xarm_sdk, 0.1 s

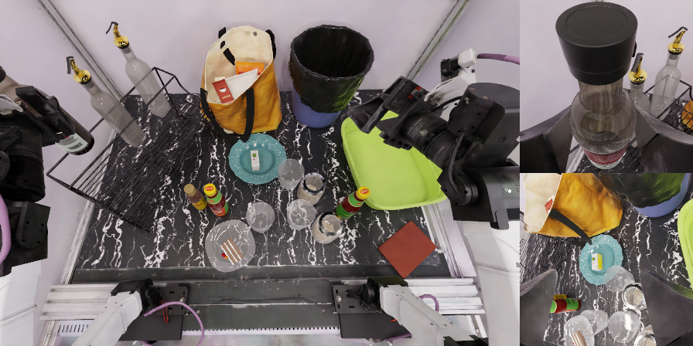R 341 -233 384, 90 27 -35, 5 -85 -53, 86. L 322 389 462, 93 36 7, 37 -92 -11, 61. Camera 28 -13 780, 43 1 -90, -1 -100 -2
right.set_servo_cartesian([340.9, -233.0, 383.8, -123.4, -50.7, -46.4])
right.set_gripper_position(850)
left.set_servo_cartesian([321.9, 389.1, 462.0, -57.9, -82.3, -100.7])
left.set_gripper_position(599)

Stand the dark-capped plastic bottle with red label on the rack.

right.set_servo_cartesian([340.9, -232.9, 384.0, -123.3, -50.8, -46.4])
left.set_servo_cartesian([329.7, 413.8, 447.1, -50.7, -75.1, -106.2])
left.set_gripper_position(204)
